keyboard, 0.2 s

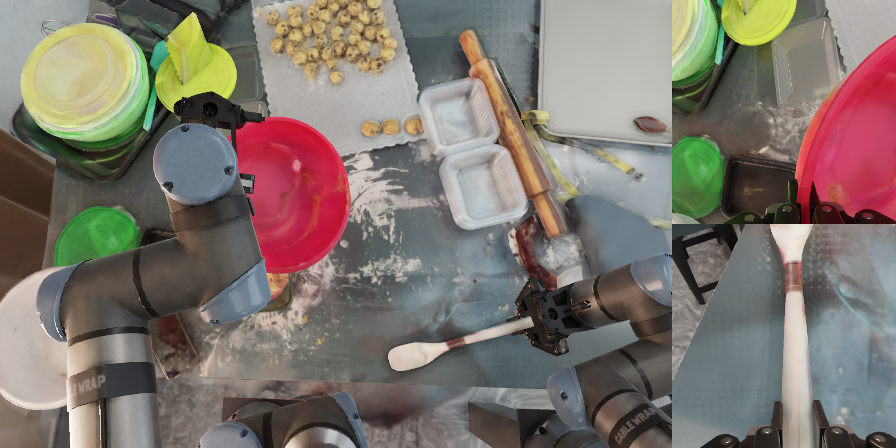R 257 971 75, -44 89 -12, -27 0 96, 22. L -253 696 272, -28 92 29, 95 30 -4, 7. Camera 1013, -8 96 28, 100 8 0

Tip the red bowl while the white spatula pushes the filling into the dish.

R> x22 L> d43 r8 w6 k6 e3 l10 x7
